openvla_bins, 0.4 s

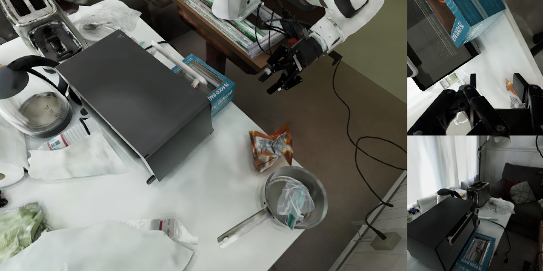R 186 -149 651, -75 62 22, 60 49 63, 53. Camera 623, 1 -45 -89

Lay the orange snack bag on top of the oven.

155 150 124 127 107 126 154
